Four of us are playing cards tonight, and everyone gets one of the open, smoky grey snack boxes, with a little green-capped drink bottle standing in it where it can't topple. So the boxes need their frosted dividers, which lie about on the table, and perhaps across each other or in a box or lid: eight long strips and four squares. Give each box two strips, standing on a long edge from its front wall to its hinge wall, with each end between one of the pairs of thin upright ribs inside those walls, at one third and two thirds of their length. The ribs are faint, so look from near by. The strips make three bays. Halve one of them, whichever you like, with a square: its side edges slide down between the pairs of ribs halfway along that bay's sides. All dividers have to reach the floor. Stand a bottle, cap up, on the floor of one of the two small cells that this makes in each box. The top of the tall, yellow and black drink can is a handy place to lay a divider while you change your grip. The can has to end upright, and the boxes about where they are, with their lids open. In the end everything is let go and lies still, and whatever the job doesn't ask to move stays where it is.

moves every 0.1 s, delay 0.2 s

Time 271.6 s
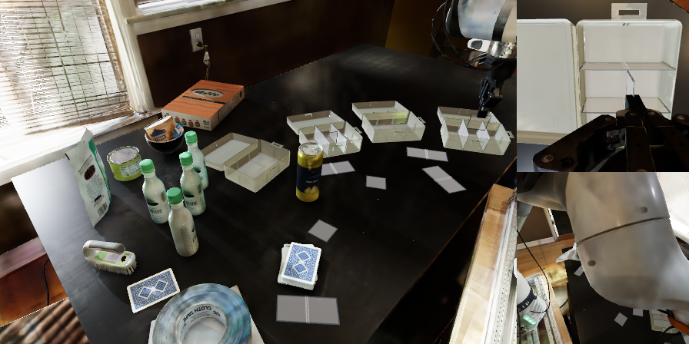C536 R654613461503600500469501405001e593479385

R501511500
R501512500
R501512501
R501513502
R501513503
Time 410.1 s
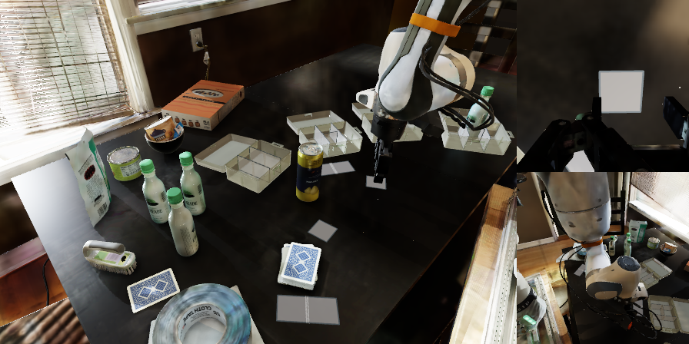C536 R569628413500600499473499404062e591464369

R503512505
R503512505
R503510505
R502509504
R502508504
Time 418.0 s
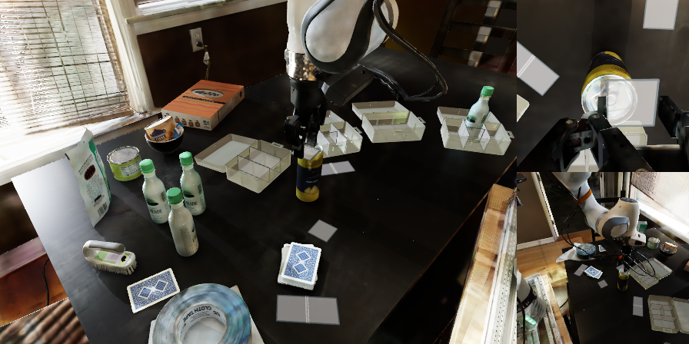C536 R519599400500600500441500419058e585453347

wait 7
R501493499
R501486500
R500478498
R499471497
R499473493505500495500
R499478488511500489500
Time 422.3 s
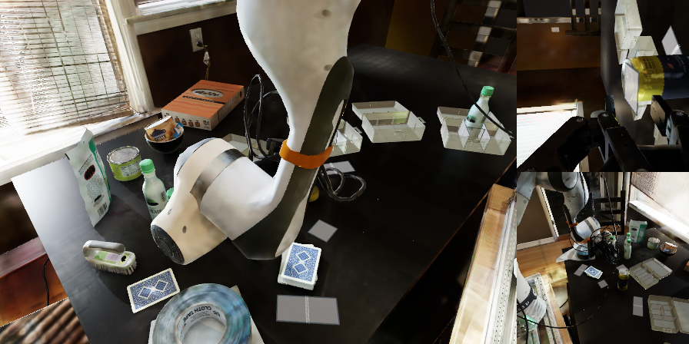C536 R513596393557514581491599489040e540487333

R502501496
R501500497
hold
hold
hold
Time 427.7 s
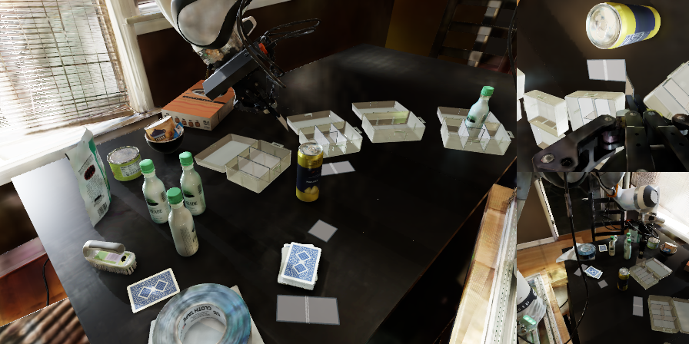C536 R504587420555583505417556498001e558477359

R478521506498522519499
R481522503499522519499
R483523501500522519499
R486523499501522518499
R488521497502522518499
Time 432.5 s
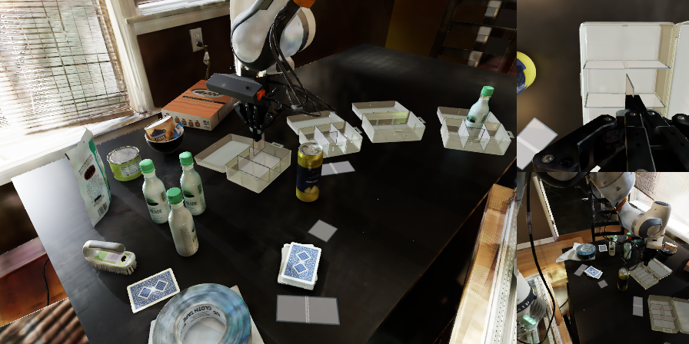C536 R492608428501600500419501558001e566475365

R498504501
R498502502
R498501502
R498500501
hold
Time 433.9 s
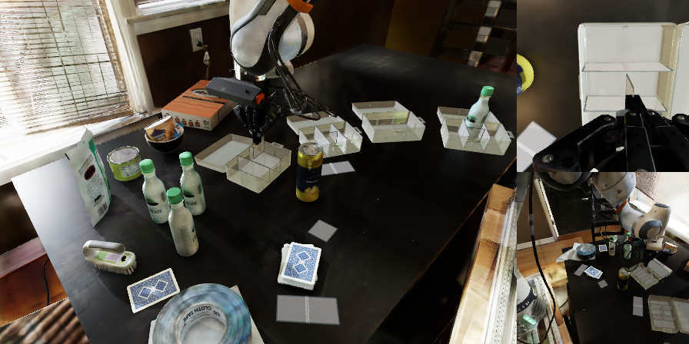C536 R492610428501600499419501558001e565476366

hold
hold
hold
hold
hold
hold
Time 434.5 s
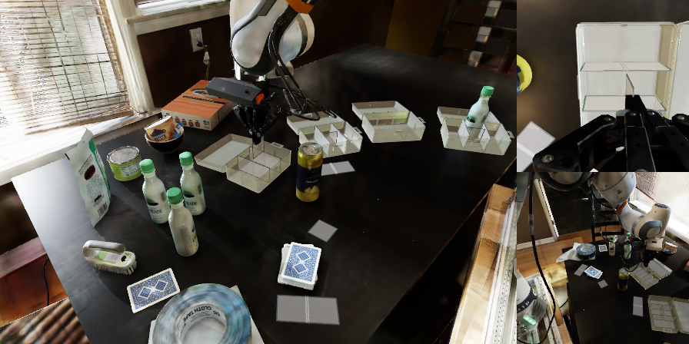C536 R491610429500600500419500559001e565476366

R500503499
R500506499
R500506499
R501505499
R501503500
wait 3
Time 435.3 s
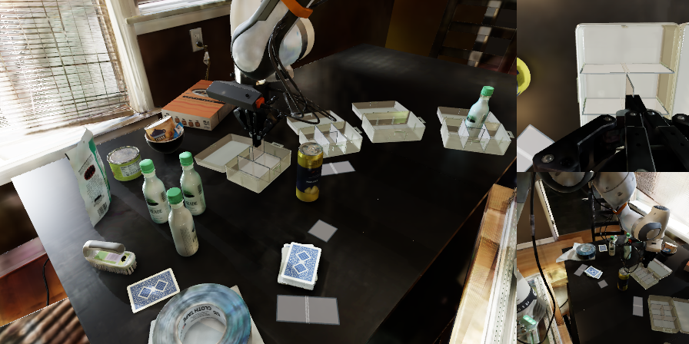C536 R492612428500600500419500559001e565477367

hold
R500501500
R500503500
R500503500
R500503500
R500502500
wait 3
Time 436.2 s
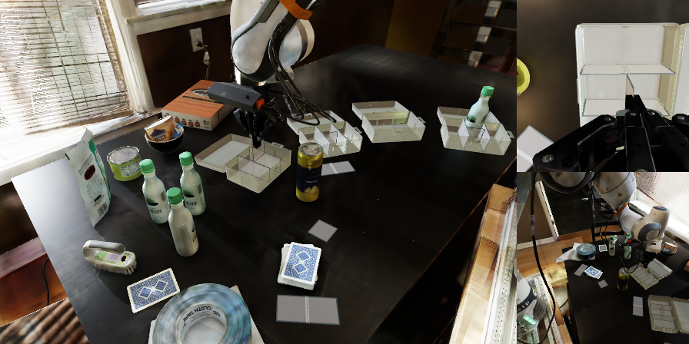C536 R492613428500600500419500559001e564477367

hold
R500502501
R500504501
R500507501
R500509500
R500511500
R500512501
R499513501
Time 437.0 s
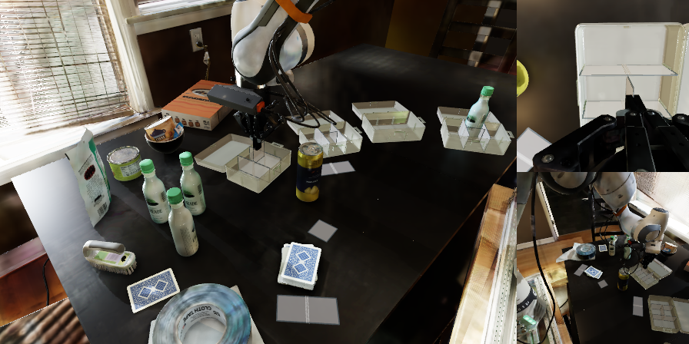C536 R492615428500600500419500559001e564478367

R499513501
R499513502
R498512502
R498509502
R498509502
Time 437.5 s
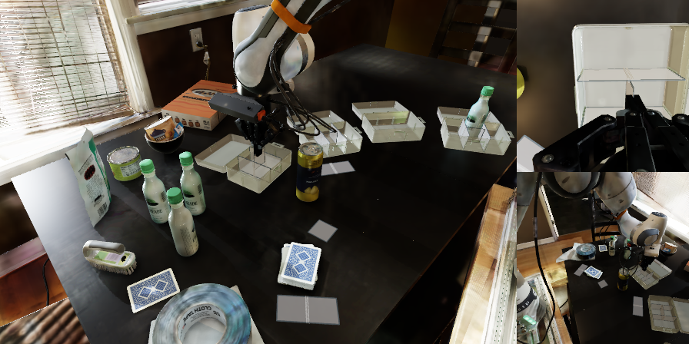C536 R492619428500600500419500559001e563481368

R498509503
R498507503
R498507503
R498507502
R498505502
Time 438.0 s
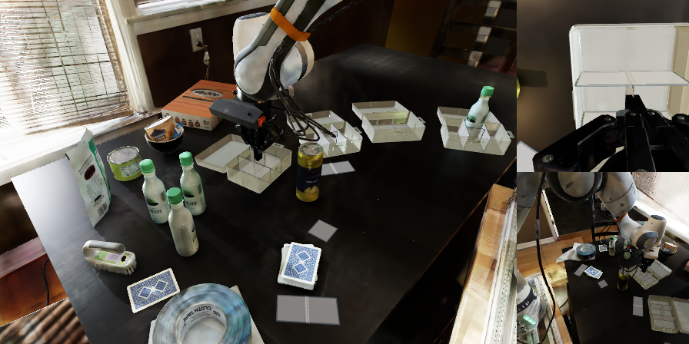C536 R492622428500600500419501559001e562483369

R499503502
R499501503
R499500503
R499500502
R499500502
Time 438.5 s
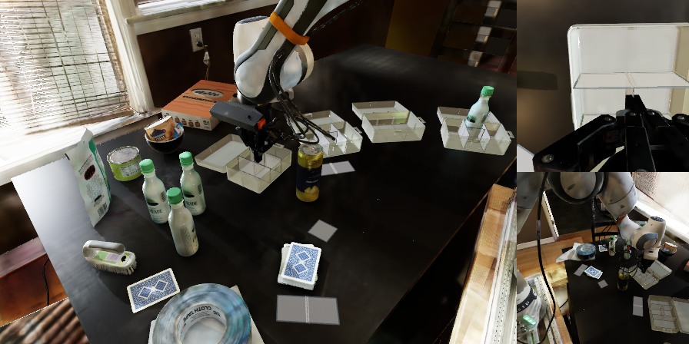C536 R492624428500600500419500559001e561484370

R499500502
hold
hold
hold
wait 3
R500500499499500499527
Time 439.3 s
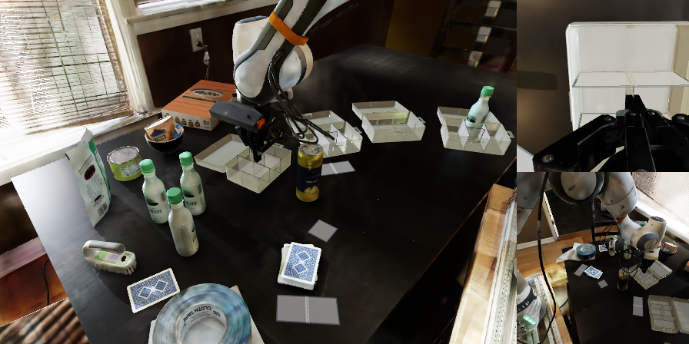C536 R491624429500600500419500559001e561484370

R500500499499500499527
R501500499499500499524
R501500498499500499515
R502499498499500499505
R501499498
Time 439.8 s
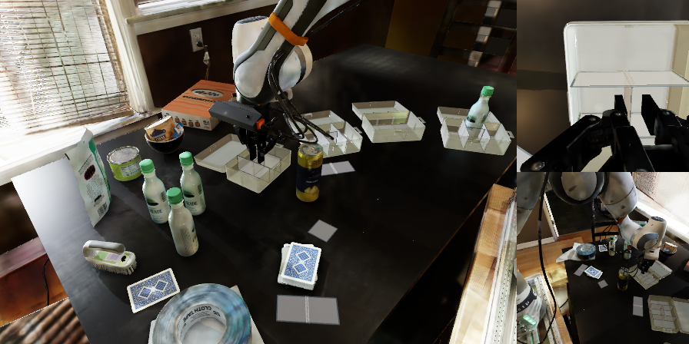C536 R491624429500600500419500559025e561484370

hold
hold
hold
hold
hold
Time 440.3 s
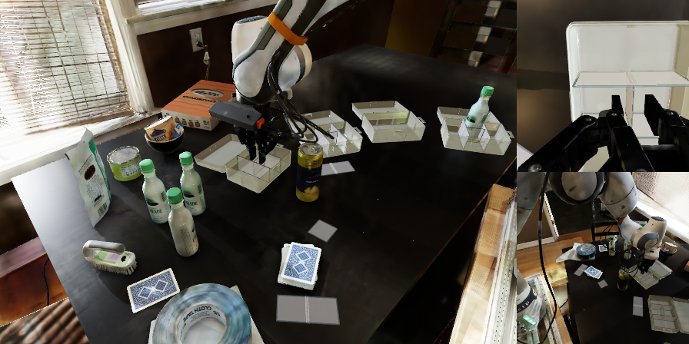C536 R492624429501600500419501559028e561484370

hold
R500496500
R500494500
R500485499
R501476499
R503467491500493500500
R505461484499487500500
R511465469499480501500
R518472457499475501500
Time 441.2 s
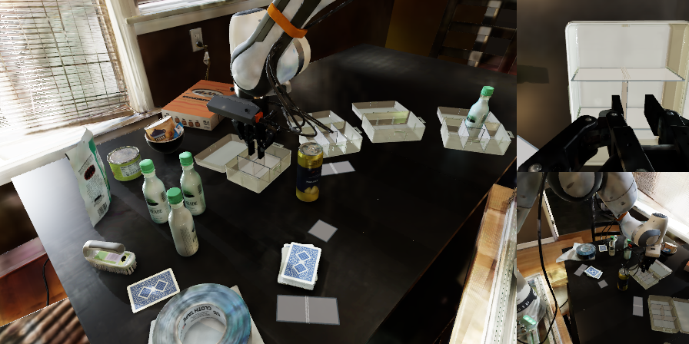C536 R491619429501600500418501557028e562482369

R520482462499480501500
R522485459499478501507
R522487458500476502507
R518489468501480503505
R518489464501479503500
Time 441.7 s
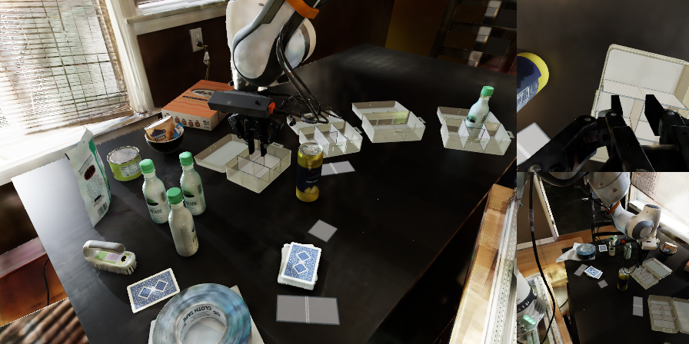C536 R493612418503600499407504536032e566473363

R519488461501476504500
R516490468501481504500
R518490464501479504505
R519490461501477504505
R517491469501481504500
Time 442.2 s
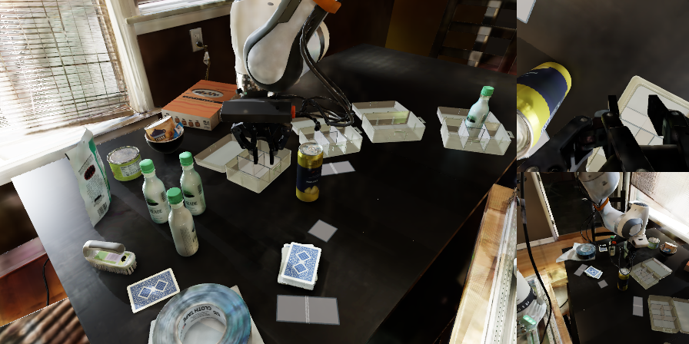C536 R496610405504600499401504512035e570467359

R518491465501479504500
R519491462501476504500
R517492470501480503500
R518493466501479503505
R519493463501477504505
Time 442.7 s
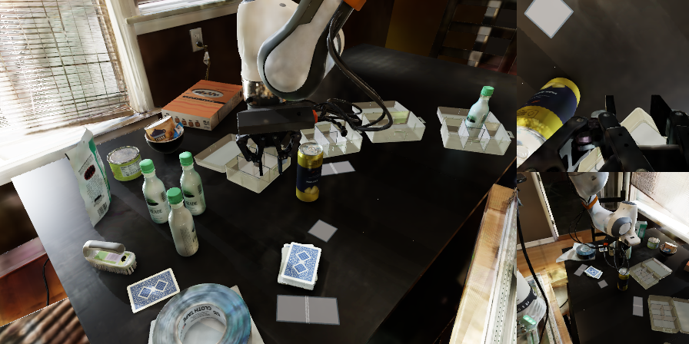C536 R500608392504600499401503488039e573462354

R516494471501481504500
R518494467501479504500
R519494464501476504500
R516494472501481504500
R517495468501479504505
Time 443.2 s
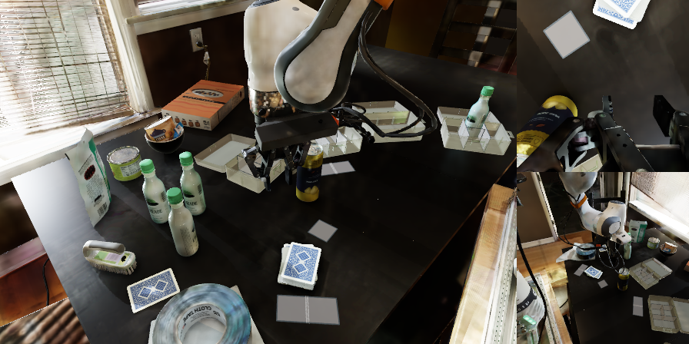C536 R504608380504600499406503465044e576458350

R518495465501477504505
R516496472501481504500
R518496468501479504500
R518497466501476504500
R516497474502481504500
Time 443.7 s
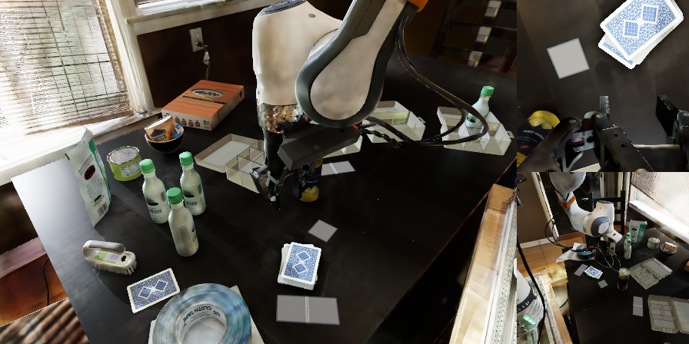C536 R507608367504600498417502444049e578456345

R517498470502479504505
R518499467502477504505
R515498473501481504500
R516500469501479504500
R516501466501476504500
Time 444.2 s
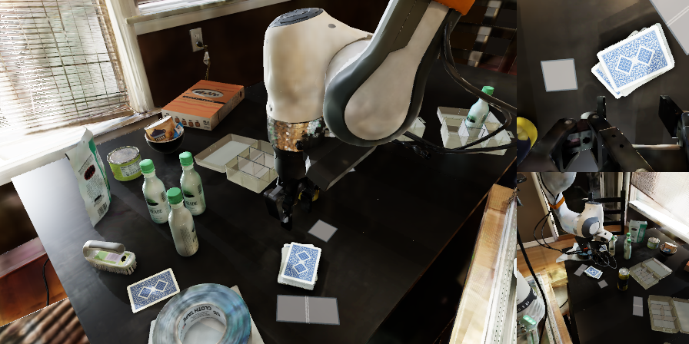C536 R512609355504600499433501425055e580454341

R513500473501481504500
R514502468501479504505
R515503466501477504505
R513502473501481504500
R513502471501481504500
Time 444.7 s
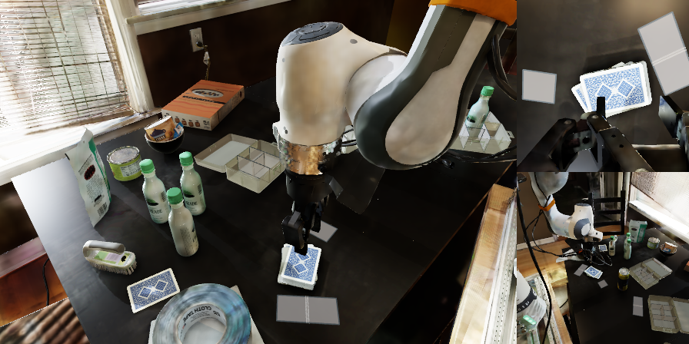C536 R515611344504600499453501412057e580453338

R512502473500481504500
R511502474500481504500
R509501479500485504500
R508502483500487504500
R507504486500488504500
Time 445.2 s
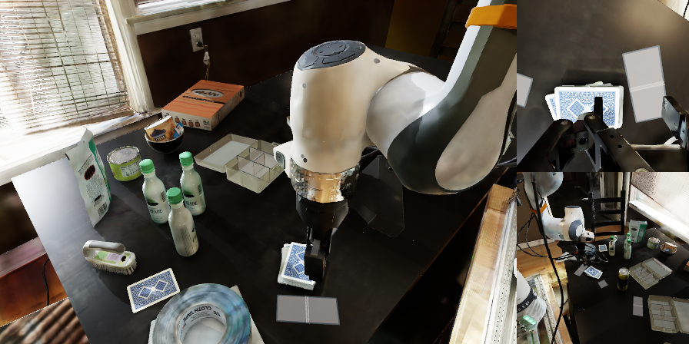C536 R519613333504600500473501404060e579453336

R506505488499489504500
R506506488499491504500
R505506488498493504500
R505507487498494503500
R505507487497494503500
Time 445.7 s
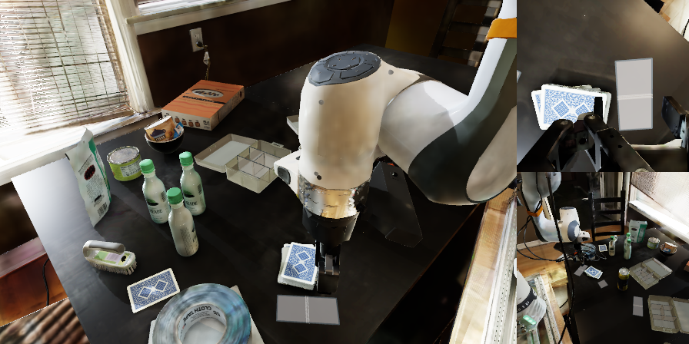C536 R520614329503600502486502401060e577453335

R505506487497495503500
R503504490497496503500
R503503492498498503500
R502501494498499503500
R501501495498499504500
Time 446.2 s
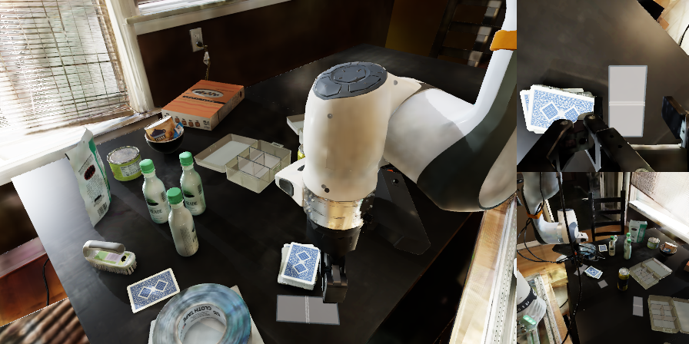C536 R522616327503600502493502400060e576454336

R501500495498500504500
R501500495498500503500
R502500495498500502500
R502500496
R501500498
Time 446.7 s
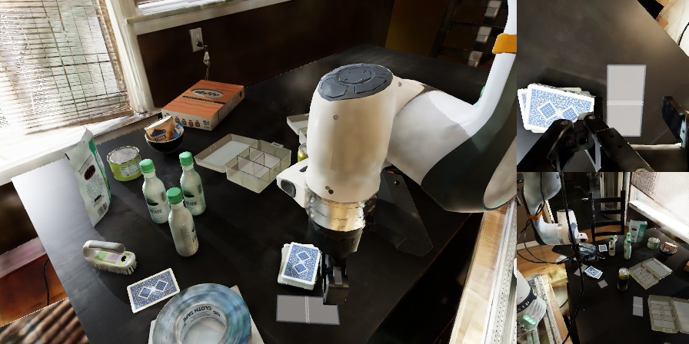C536 R522617326502600501494501400060e575454335

hold
hold
hold
hold
R497514501
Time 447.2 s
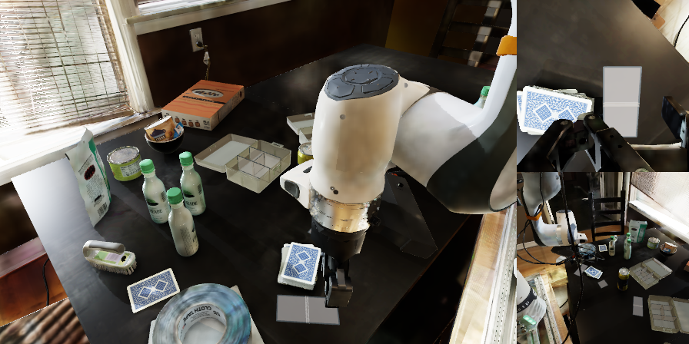C536 R522617325500600500493500400060e574455336

R495525501
R493534500
R491532499
R491532499
R491528500
R492525501
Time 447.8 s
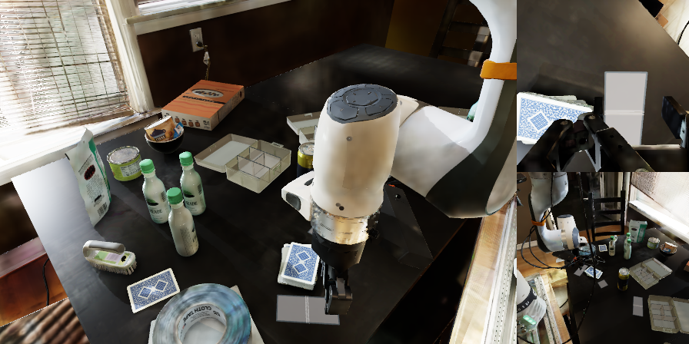C536 R522623326500600500494500400060e568458336

R493522501
R493519501
R493517500
R493515500
R494513501
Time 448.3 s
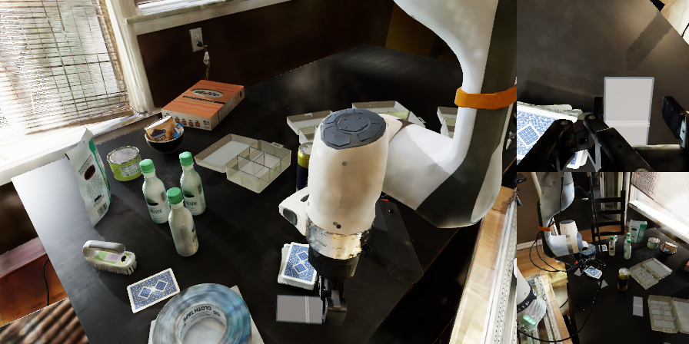C536 R522630326501600500494500400060e560464335

R494512501
R494512501
R494509501
R494507501
R495506501
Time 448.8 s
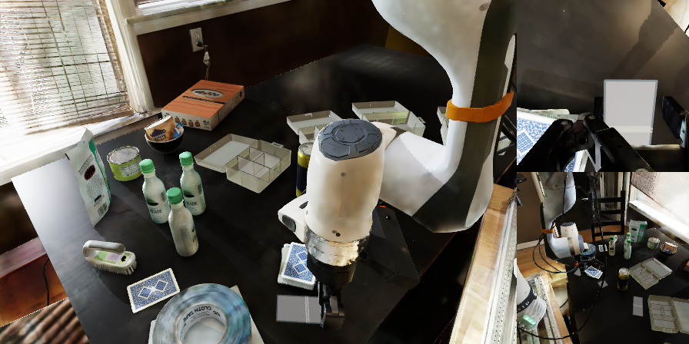C536 R522633325501600500494500400060e556467334

R495505501
R495504501
R495504501
R496504501
R497503501
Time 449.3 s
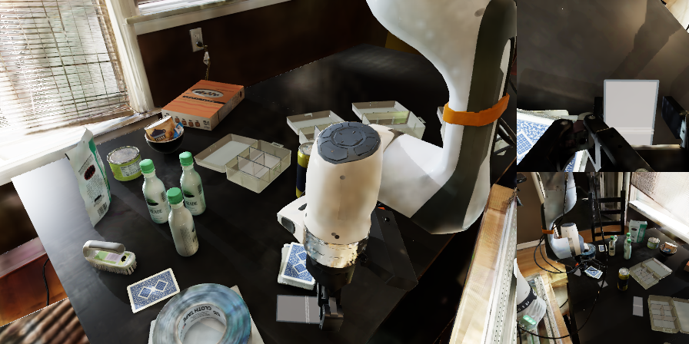C536 R521634325501600500494500400060e555468334

R499502500
hold
hold
hold
hold
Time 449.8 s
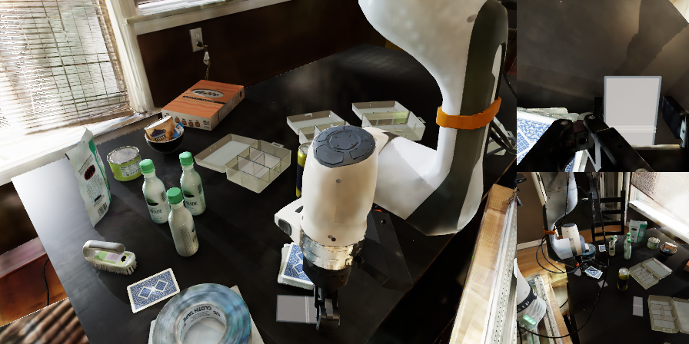C536 R520635326501600500494500400060e554469334

R500499500500500500460
R500499500500500500460
R500499500500500500460
R501500501500500500460
R501500501500500500460
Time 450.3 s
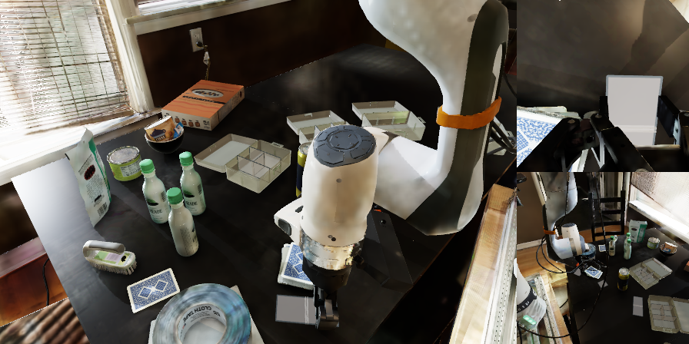C536 R520635325500600500494500400051e554469334

R501500501500500500460
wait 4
R501492500
R501485500
R502464509500504500490
R504444518500508500490
R507428533501511499490
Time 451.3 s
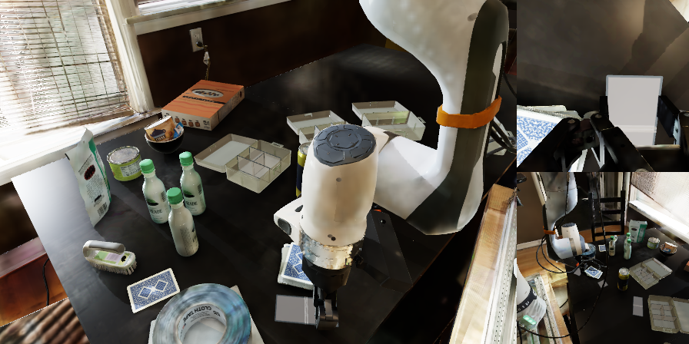C536 R519634325500600499493499400051e556467335

R513420544503512499490
R518439537504507498490
R523444538504507497490
R524446538503508497490
R522445548502510497490e553475428
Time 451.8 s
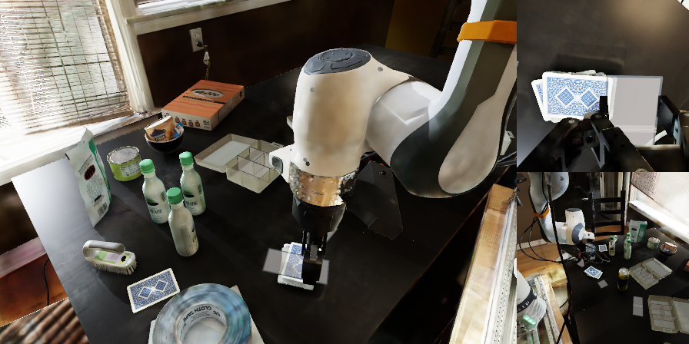C536 R516614334498600497479497402051e577454338

R520443561503511497490e548481430
R519454563503509498490
R516468558503508498490
R513480550501507498490
R509490534498505498490
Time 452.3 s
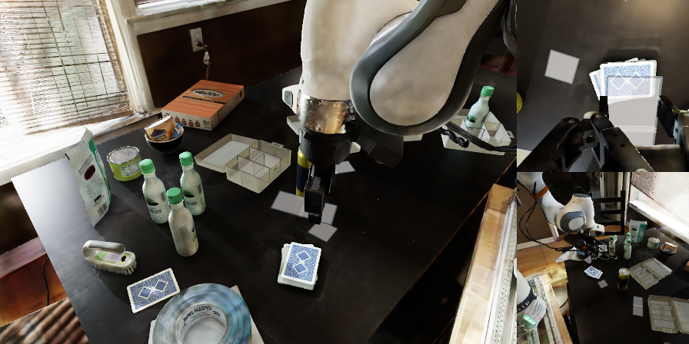C536 R520597353499600500465500406051e592447323

R507495535497505498490
R506497538497505498490
R505499544497506498490
R503501535497505498490
R502502536497506498490
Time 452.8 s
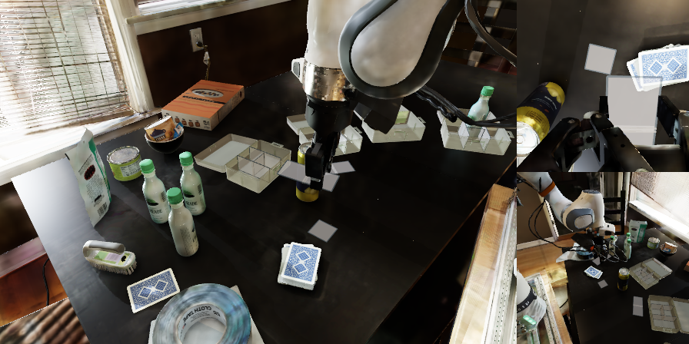C536 R523593368499600502456502410051e594446323

R502502537497506498490
R502501539497507498490
R502501535497506499490
R501506529497506499490
R500509523497505499490
